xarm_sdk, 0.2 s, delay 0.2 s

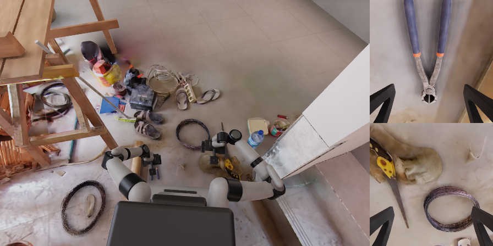R 360 -178 338, 1 1 -100, 4 100 1, 89. L 355 206 85, 0 2 -100, -22 98 2, 79. Camera -107 -7 1415, 52 0 -85, 4 -100 3
right.set_servo_cartesian([360.1, -177.9, 337.8, 179.3, 0.4, 177.7])
right.set_gripper_position(844)
left.set_servo_cartesian([355.4, 206.0, 84.5, 178.9, 0.1, -167.5])
left.set_gripper_position(746)

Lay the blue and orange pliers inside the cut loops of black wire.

right.set_servo_cartesian([360.1, -177.8, 337.8, 179.3, 0.4, 177.8])
left.set_servo_cartesian([354.9, 202.0, 59.8, 179.8, -0.2, -167.6])
left.set_gripper_position(759)
